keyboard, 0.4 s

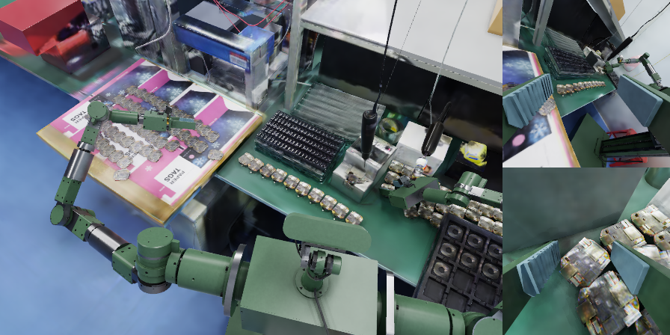R 508 1084 708, -36 70 62, 86 0 50, 61. L -209 871 828, 96 25 10, 24 -60 -77, 80. Camera 1119, 0 80 59, 100 0 0

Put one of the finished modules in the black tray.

R> a1 f6 s1 x22
